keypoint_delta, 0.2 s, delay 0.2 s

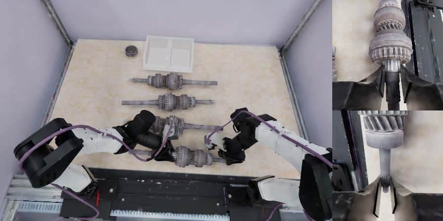R 245 814 199, -41 89 -21, 4 25 97, 17. L 28 789 215, 87 45 -20, -6 -32 -94, 31. Camera 840, 0 89 46, 100 0 0

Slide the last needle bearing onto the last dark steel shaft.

R498498499502504515501496482 L500500499499492476501509524
